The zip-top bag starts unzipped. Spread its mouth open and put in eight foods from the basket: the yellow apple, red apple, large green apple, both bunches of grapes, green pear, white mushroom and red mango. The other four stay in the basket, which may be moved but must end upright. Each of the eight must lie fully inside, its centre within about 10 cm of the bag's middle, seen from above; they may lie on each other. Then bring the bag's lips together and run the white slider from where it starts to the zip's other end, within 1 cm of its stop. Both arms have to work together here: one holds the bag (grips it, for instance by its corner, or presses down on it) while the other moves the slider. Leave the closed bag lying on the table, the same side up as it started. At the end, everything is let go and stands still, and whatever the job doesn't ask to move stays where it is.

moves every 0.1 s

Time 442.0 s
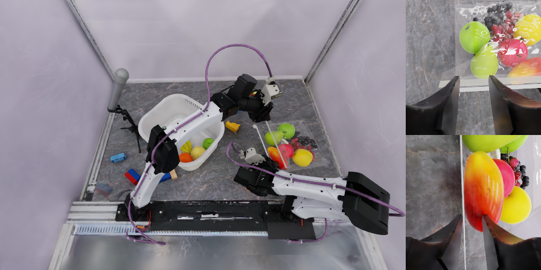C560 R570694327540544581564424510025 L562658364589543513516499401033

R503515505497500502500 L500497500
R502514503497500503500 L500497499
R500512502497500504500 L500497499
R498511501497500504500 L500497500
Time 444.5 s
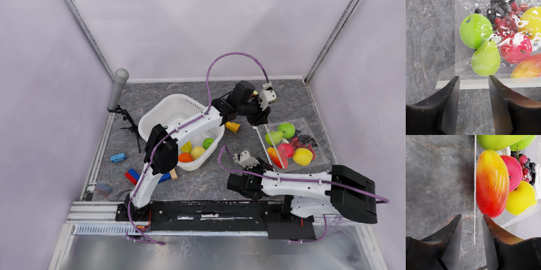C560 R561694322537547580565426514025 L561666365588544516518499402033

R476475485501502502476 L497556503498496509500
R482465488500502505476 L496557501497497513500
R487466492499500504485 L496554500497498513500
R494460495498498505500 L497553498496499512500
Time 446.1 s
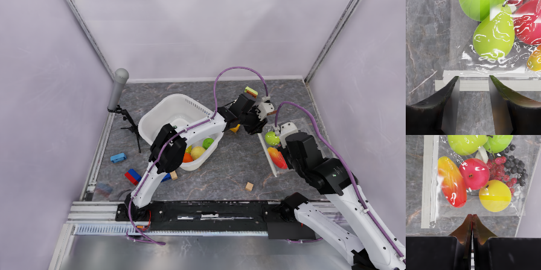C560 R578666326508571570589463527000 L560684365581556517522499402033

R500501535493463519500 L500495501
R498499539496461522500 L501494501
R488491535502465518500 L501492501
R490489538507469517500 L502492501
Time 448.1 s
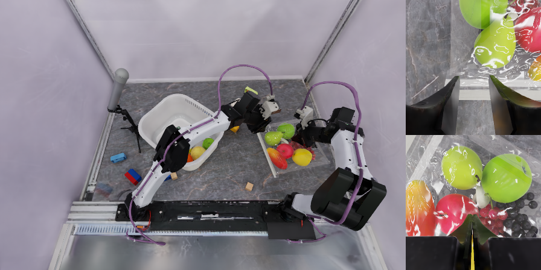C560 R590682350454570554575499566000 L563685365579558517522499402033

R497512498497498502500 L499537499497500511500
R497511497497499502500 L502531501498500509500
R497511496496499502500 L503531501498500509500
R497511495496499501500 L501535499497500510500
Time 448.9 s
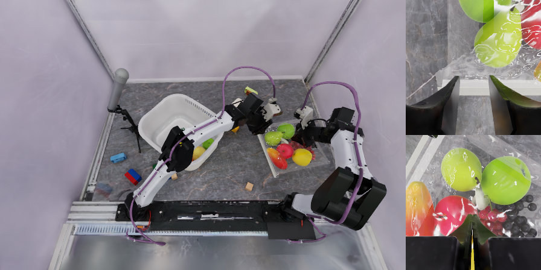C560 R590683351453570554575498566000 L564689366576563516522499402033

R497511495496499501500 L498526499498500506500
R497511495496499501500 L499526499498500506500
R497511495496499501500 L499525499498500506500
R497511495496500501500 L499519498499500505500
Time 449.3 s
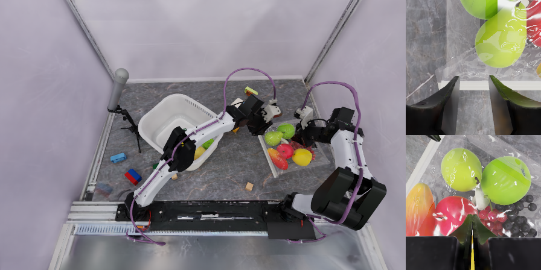C560 R590683351453570554575498566000 L564692366575565516522499402033

R497511495496500501500 L497514498499500504500
R497511495496499501500 L497512498499500503500
R498511495496500501500 L497512498499500503500
R498511495496500501500 L497511498499500503500
R497511495496500501500 L497511498
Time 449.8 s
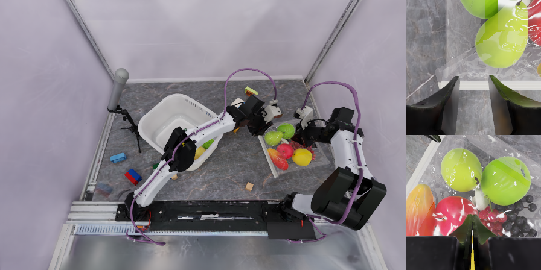C560 R590683351453569555575498567000 L564692366574565516521500402033

R497511495496499501500 L497511498
R498511495495500501500 L498510497
R498511495495500501500 L498510497
R498511495495500501500 L498510497
R498511495495500501500 L498509497
R498511495495500501500 L498509498
R498511495495500501500 L498509498
R498511495495500501500 L498509498
R498511495495500501500 L498509498
R498511495495500501500 L498509498
R498511495495500501500 L498509497
R498511495495500501500 L498509497
R498511495495500501500 L490500500498500502500
R498511495495500501500 L482491502498500503500
R498511495495500501500 L474490506498500503500
R498511495495500501500 L469488510498500503500
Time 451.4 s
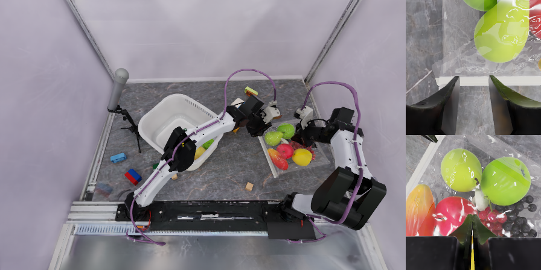C560 R590683351453569555575498567000 L561695365571569514520499402033

R498510495496500501500 L472484510
R498510495496500501500 L478475515
R498510495496500501500 L487463517503500493500
R498510495495500501500 L493454518505500490500
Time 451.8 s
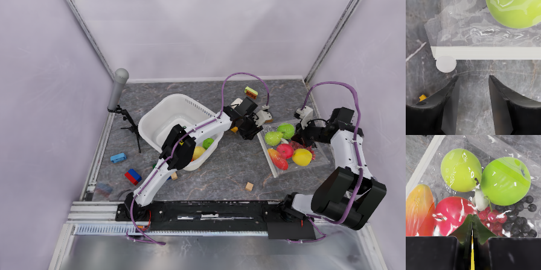C560 R590683351453569555575498567000 L553703366564576511521497402033

R498510495495500501500 L497450517506500488500
R498510495496500501500 L497450516506501488500
R498510495496500501500 L498447517506501487500
R498510495495500501500 L501440520507501485500
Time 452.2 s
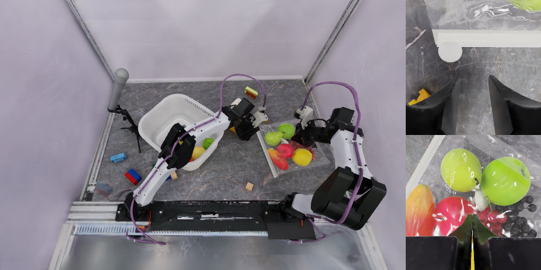C560 R590683351453569555575498567000 L549707367561578510522496402033

R498510495495500501500 L503438519507501484500
R498510495496500501500 L505438517507501485500
R498510494495500501500 L508436515508501484500
R498510495495500501500 L510434514509501484500
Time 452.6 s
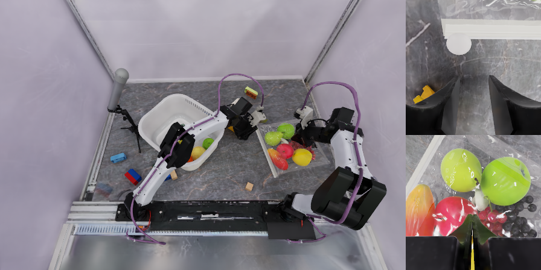C560 R590683351453569555575498567000 L548708368561579509522495403033

R498510495496500501500 L511434514508501484500
R498510495496500501500 L511433514508500484500
R498510495495500501500 L511435515509500485500
R498510495495500501500 L509443513508500487500
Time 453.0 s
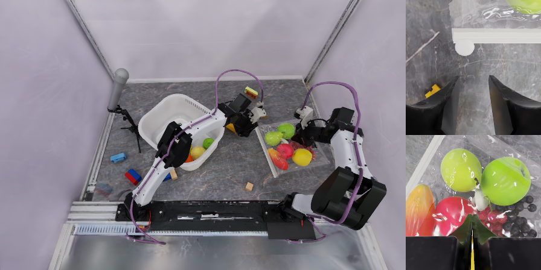C560 R590683351453569555575498567000 L549700370567574512521496402033

R498510495495500501500 L507458509506500491500
R498510495496500501500 L505476503503500495500
R498510495496500501500 L503493500
R498510495495500501500 L501502499
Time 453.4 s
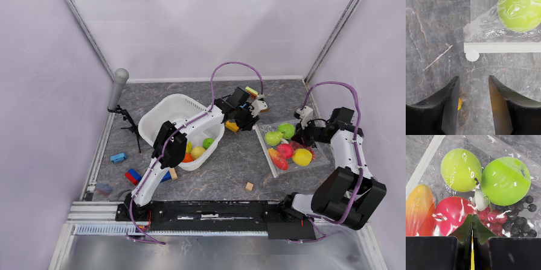C560 R590683351453569555575498567000 L550691372572568514520499402033

R498510495495500501500 L500503499
R498510495496500501500 L500503499
R498510495496500501500 L500503499
R498510495495500501500 L500503499
R498510494495500501500 L500504499
R498510494495500501500 L499506499
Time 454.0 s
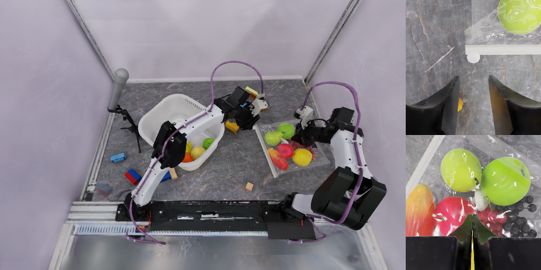C560 R590683351453569555575498567000 L551689372573567515520500402033

R498510494495500501500 L498507499
R498510494496500501500 L498508499
R498510495496500501500 L498508499
R498510495495500501500 L498507499
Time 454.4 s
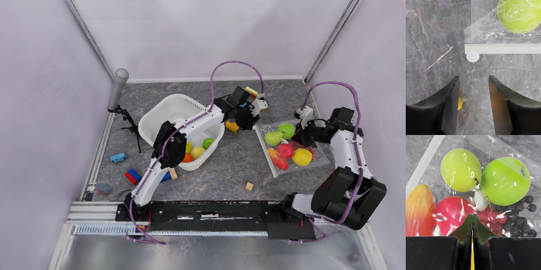C560 R590683351453569555575498567000 L551690372572568515520500402033

R498510494495500501500 L499506500
R498510494496500501500 L499506501
R498510495496500501500 L504512502
R498510495495500501500 L508516503
R498510495495500501500 L511518504
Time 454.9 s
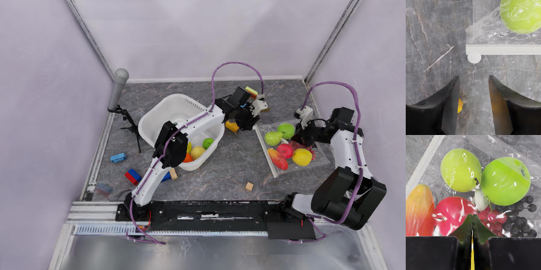C560 R590683351453569555575498567000 L551693373571569515521499402033

R498510494495500501500 L511516504
R498510494496500501500 L510508502
R498510495496500501500 L510503501
R498510495495500501500 L511501500
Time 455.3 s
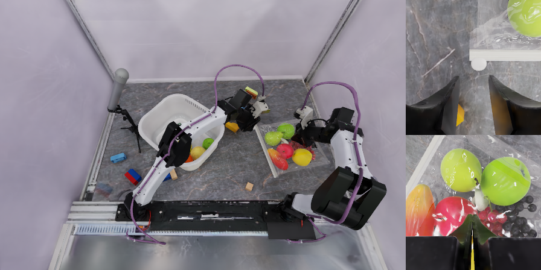C560 R590683351453569555575498567000 L553696374571569515522499402033

R498510495495500501500 L511503500
R498510494496500501500 L511506499
R498510494496500501500 L510508499
R498510494495500501500 L507506498
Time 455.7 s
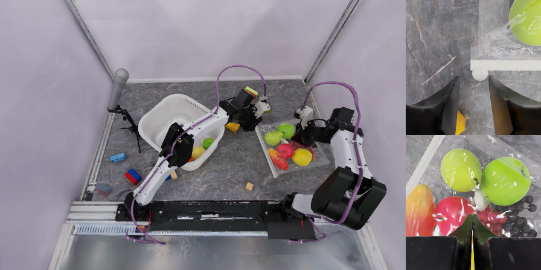C560 R590683351453569555575498567000 L555698375571568515522499402033

R498510495495500501500 L505503497
R498510494495500501500 L503501497
R498510494496500501500 L503500498
R497510494496500501500 L503500498
R498510494495500501500 L503500497
R498510495495500501500 L503500498
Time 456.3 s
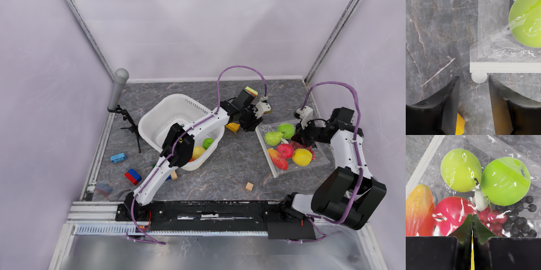C560 R590683351453569555575498567000 L556698375571569515522499402033

R498510494495500501500 L502501498
R498510494495500501500
R498510494496500501500
R498510494496500501500
R498510494495500501500
R498510494495500501500
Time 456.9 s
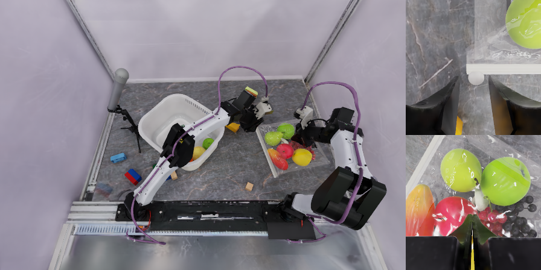C560 R590683351453569555575498567000 L556698374571569515521499402033

R498510494495500501500 L500501501500500500466
R498510494496500501500 L500500501500500500466
R498510494495500501500 L500500501500500500479
R498510494495500501500 L499500502501500500485
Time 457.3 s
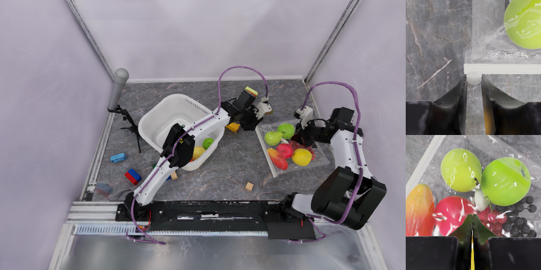C560 R590683351453569555575498567000 L557698374571569514521499402015

R498510494495500501500 L499500502501500500485
R498510494495500501500 L499500502501500500485
R498510494495500501500 L503500487
R498510494495500501500 L506500473
R498510494495500501500 L508501460
R498510494495500501500 L510501448
R498510494496500501500 L511500443
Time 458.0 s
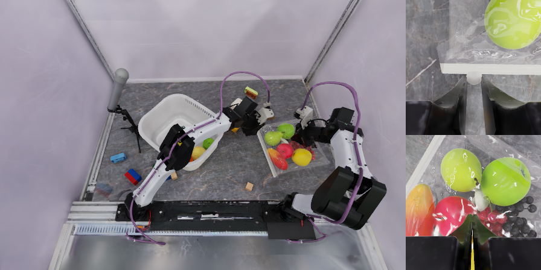C560 R590683351453569555575498567000 L558698366571568516522500402015

R497510494495500501500 L512500443
R498510494495500501500 L512500444
R498510494495500501500 L512500444
R498510494495500501500 L513500444
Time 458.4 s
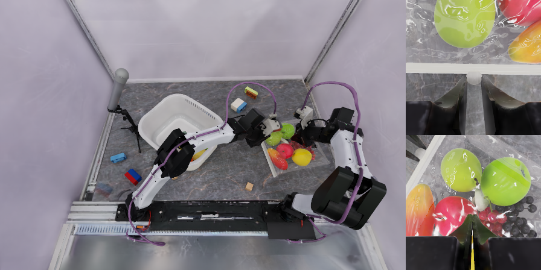C560 R590683351453569555575498567000 L561698351570569516522501402015

R498510494496500501500 L513500444
R498510494495500501500 L513500444
R498510494495500501500 L514500444
R498510494495500501500 L514499445
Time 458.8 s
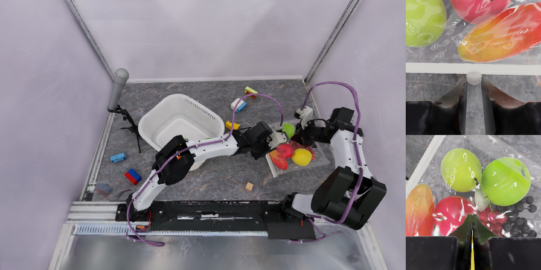C560 R590683351453569555575498567000 L564698337569570516522501403015

R498510494495500501500 L514499445500501497490
R498510494495500501500 L514499448500501497490
R498510494495500501500 L513499453500501496490
R498510494495500501500 L512499460500501496490
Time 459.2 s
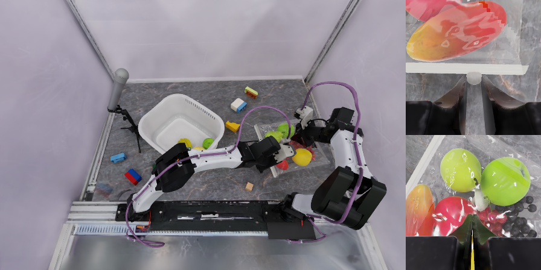C560 R590683351453569555575498567000 L566698324568571517523501403015

R497510494495500501500 L509499472500502496490
R497510494495500501500 L508499477500502496490
R497510493495500501500 L507499479500502496490
R497510493495500501500 L507499479500502496490
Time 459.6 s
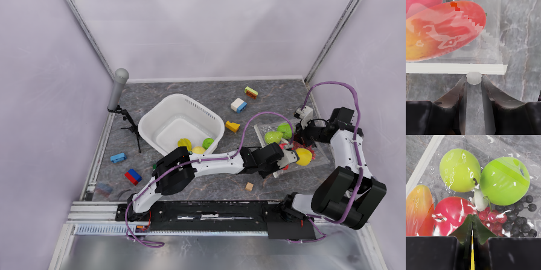C560 R590683351453569555575498567000 L568698319568571517524500403015

R497510493495500501500 L507499478500503496490
R497510493495500501500 L506499479500503496490
R497509493495500501500 L506499480500503497490
R497509493495500501500 L505499481500503497490
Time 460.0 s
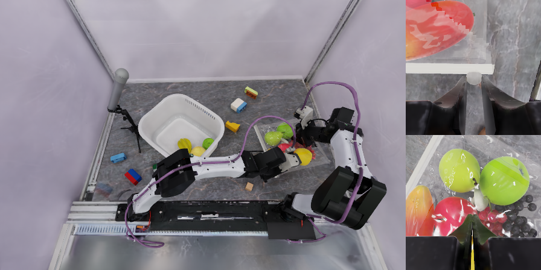C560 R590683351453569555575498567000 L569698316569571517524500403015

R497509493495500502500 L505499480500503497490
R497509493495500502500 L504499484500503497490
R497509493495500501500 L503499487500503497490
R497510493495500501500 L503498490500503497490
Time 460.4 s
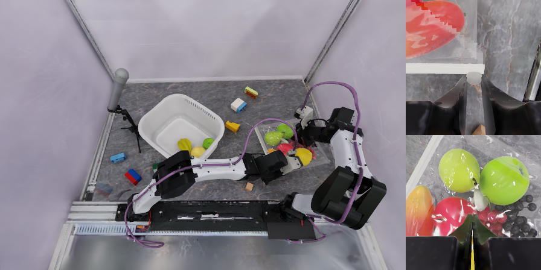C560 R590683351453569555575498567000 L569698313569571518524500403015

R497510493495500501500 L503499491500503497490
R497510493495500501500 L503499491500503497490
R497510493495500501500 L503499491500503497490
R497510493495500501500 L502499491500503497490
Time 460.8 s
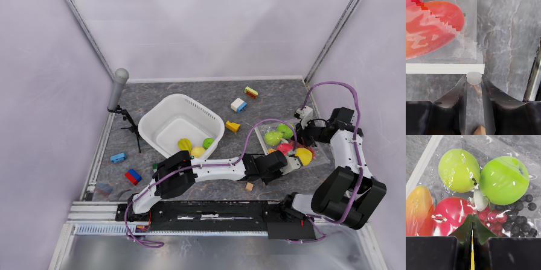C560 R590683351453569555575498567000 L569698313569570518524500403015

R497509493495500502500 L502498492500503498490
R497509493495500502500 L502499492500503498490
R496509493495500502500 L501498492500503499490
R497509493495500501500 L501498493500503499490
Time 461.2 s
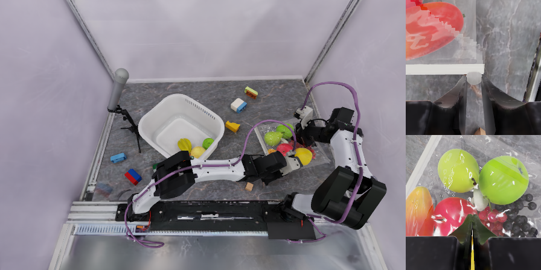C560 R590683351453569555575498567000 L570698313571568518524500403015

R497509493495500501500 L500499493
R497509493495500501500 L500499494
R497509493495500502500 L500499494
R497509493495500501500 L499499494
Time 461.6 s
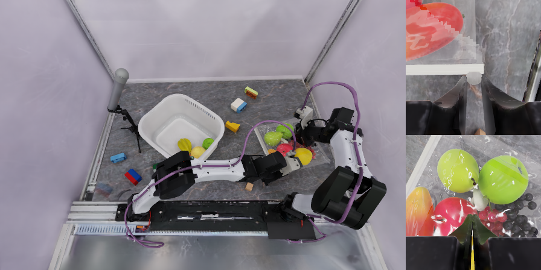C560 R590683351453569555575498567000 L570698313571568518524501403015

R497508493495500501500 L499499494
R497508493495500501500 L499499495
R497509493495500502500 L499499495
R497508493495500501500 L499499495
R497508493495500501500 L499499495
R497508493495500501500 L499499495
R497508493495500501500 L499499496
R497508493495500501500 L499499496
R497508493495500501500 L499499496
R497508493495500501500 L499499496
R497509493495500501500 L499499496
R497508493495500501500 L499499496
R497508493495500501500 L499499496
R497508493495500501500 L499499497
R497508493495500501500 L499499497
R497508493495500501500 L499499497
R497508493495500501500 L499499497
R497508493495500501500 L499499497
R497508493495500501500 L499499497
R497508493495500501500 L499499498
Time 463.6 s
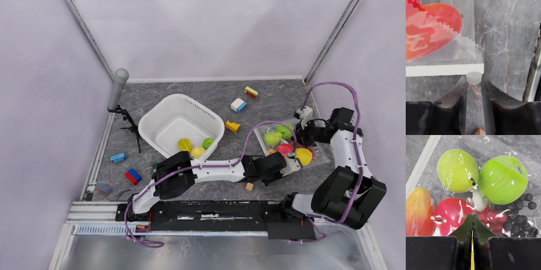C560 R590683351452569555574498567000 L570698312571568517522501403015

R497508494495500501500
R498508494496500501500
R498508494496500501500
R498508494496500501500
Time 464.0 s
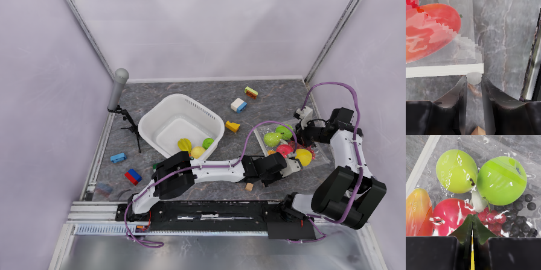C560 R589683351452569554574499567000 L570698311571569516521501402015

R498508494496500500500 L501499502
R498508494496500500500 L501499502
R499508495496500500500 L501499502500499500521
R499508495496500500500 L501499502500499500521
R499508495496500500500 L501499502500499500520
R499508495496500500500 L501499511501496499500
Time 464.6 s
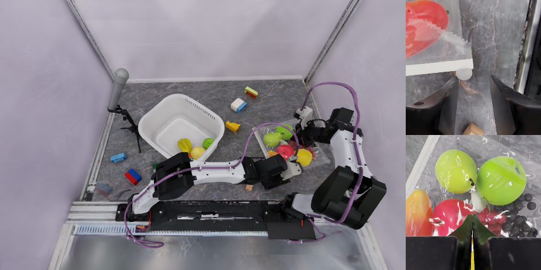C560 R589683351452569554574499567000 L569699308571570512517499402036

R499508495496500500500 L503499514502495498500
R499507495496500500500 L503499515502495498500
R499507495496500500500 L503499514502495498500
R499507495496500500500 L503499514502495498500
R499507495496500500500 L503499514502495498500
R499507495496500500500 L496493512502495498500
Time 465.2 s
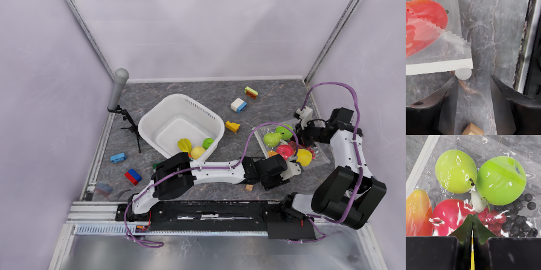C560 R589683351452569554574499567000 L569699308570570512518498402036

R499507495496500500500 L489488509502496498500
R499496495496500500500 L478477508502497498500
R499484495496500500500 L468467508503497499500
R499472495496500500500 L461457511503497499500
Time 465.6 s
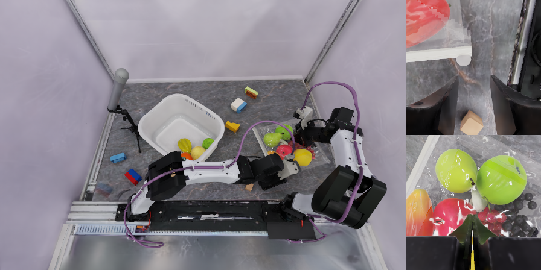C560 R590683350452570553575501566000 L565692307572568512518498402036

R499461496 L457455514502497500500
R498459500 L463476514502498503500
R497459504504498500500 L472498512501498506500
R496466504505498501500 L481517508501499508500
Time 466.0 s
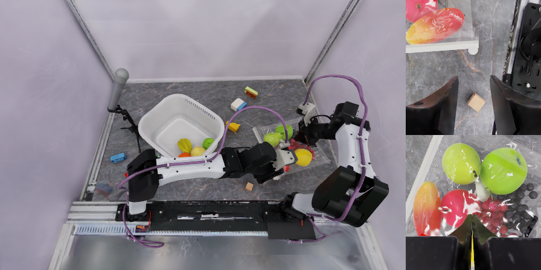C560 R590678348453574548576505565000 L559676309577562514520497402036

R496469505506498501500 L484528505501499510500
R496469507507498501500 L485527506501499509500
R497468508507498500500 L487524507502499508500
R498467509508498500500 L489520507502499507500
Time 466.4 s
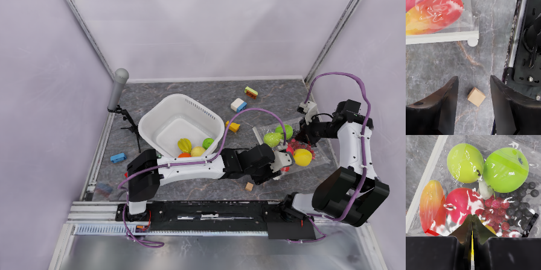C560 R590675347453575547575506565000 L556680309574566513520497402036

R498470509508498500500 L492514507502499505500
R497474509508498500500 L497508506502499503500
R497477509508498500500 L499506504
R498477509508498500500 L500505502
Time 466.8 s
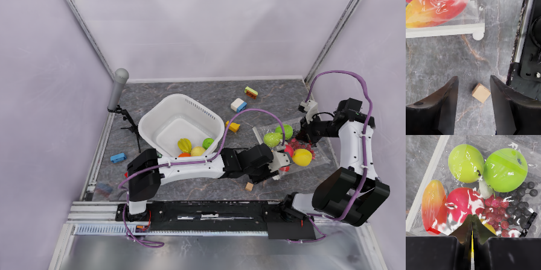C560 R590674347453575547575506565000 L555682310572568515520500402036

R498477510508498500500 L500504501
R498477510508498500500
R498479509508499500500
R496486506506499501500
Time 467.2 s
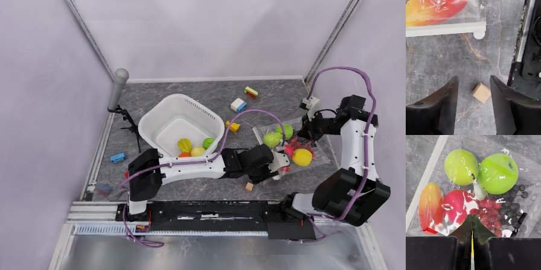C560 R591670349454574549575503566000 L555683310571568515520500402036

R495491502504499502500
R496493502504499501500
R497494501503499501500
R498495501
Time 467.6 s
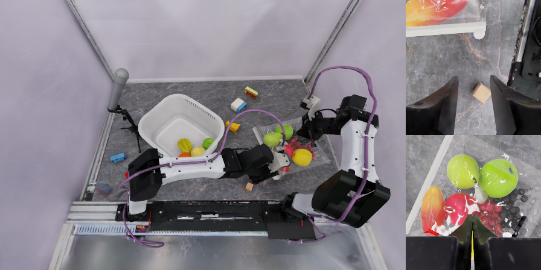C560 R589669349452571551575503567000 L555683310571568515520500402036

R499498501
R500500501
hold
hold
R504491505 L507507500502499493500
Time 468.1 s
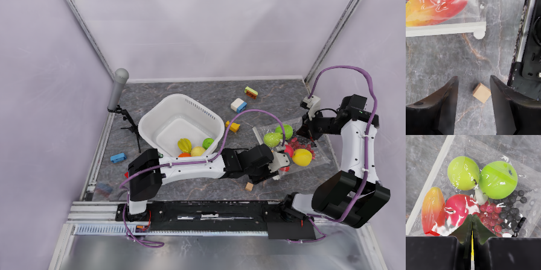C560 R589668349452571551574502567000 L555683310571568515520500402036

R508483509 L514514500503498485500
R511475512 L520518499505497479500
R511478511497500501500 L529510499506496472500
R511483508494501502500 L539498501507495466500
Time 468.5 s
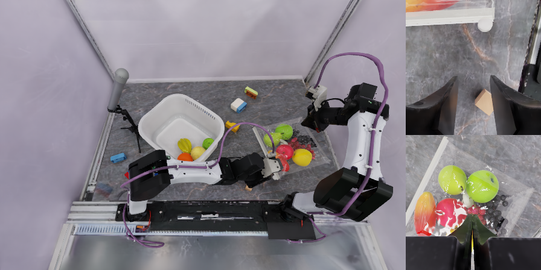C560 R592658355453569555574496568000 L555696311577561519523502403036

R510485506494501503500 L542494500507495465500
R508492501494501503500 L536488498506497471500
R508495499494501503500 L531482499504498476500
R507497499494501503500 L528476500503498481500
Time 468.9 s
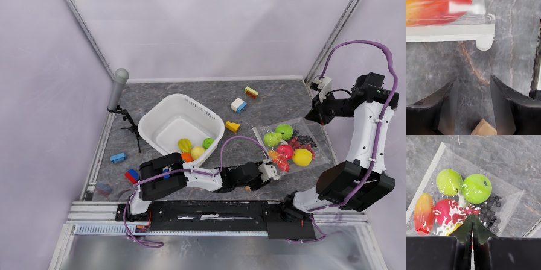C560 R593652358453570554573497568000 L561700312586544524526502403036

R508495501494502503500 L524477500502499484500
R507497501495502503500 L520484498501499488500
R506501499495502503500 L517487496500500490500
R505505497495502503500 L517487496499500492500
